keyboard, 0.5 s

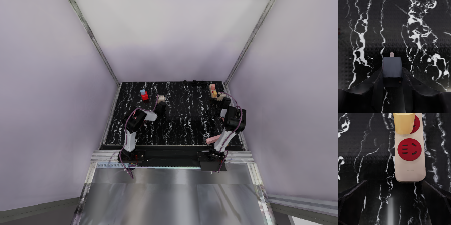R 412 931 630, -1 49 87, 100 4 0, 86. L -90 936 615, -1 45 89, 100 1 0, 27. Camera 964, -1 86 50, 100 2 0

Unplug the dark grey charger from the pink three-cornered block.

R> d4 r10 w6 i2 L> x27
